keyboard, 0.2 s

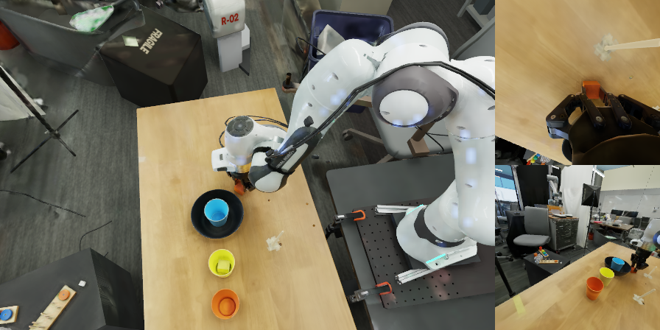R -21 977 485, -1 100 0, 78 1 -62, 36. Camera 1006, 0 86 50, 100 0 0

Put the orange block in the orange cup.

> r15 x36
